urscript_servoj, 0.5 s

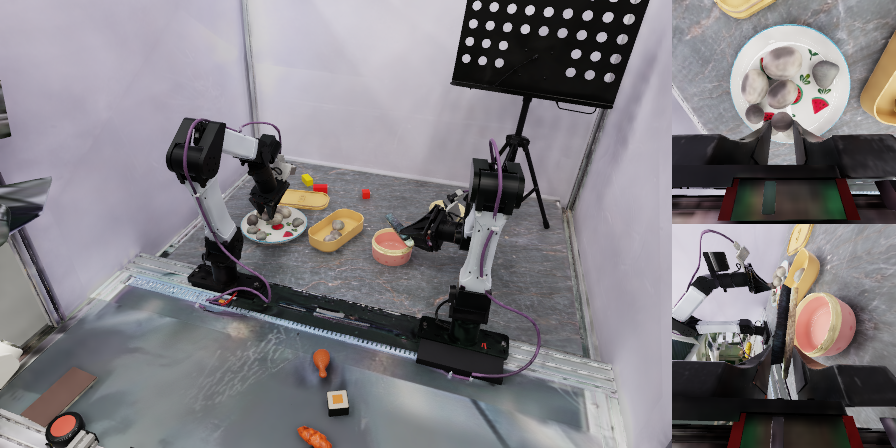R joints 4 91 20 44 -66 41, 245 -118 103, 30 94 -18, 33 -28 -90, 32. L joints -1 77 44 -34 -1 11, 265 308 71, 40 1 -92, -19 -98 -9, 32. Camera -778 -256 817, 79 26 -56, 32 -95 0
servoj([0.0747, 1.5961, 0.3524, 0.7655, -1.1472, 0.7200]) # right
rq_move(157) # right
servoj([-0.0190, 1.3368, 0.7762, -0.5979, -0.0228, 0.1908]) # left
rq_move(159) # left

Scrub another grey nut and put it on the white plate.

rq_move(255) # right
servoj([-0.0057, 1.3778, 0.6861, -0.4786, -0.0260, 0.1972]) # left
rq_move(255) # left
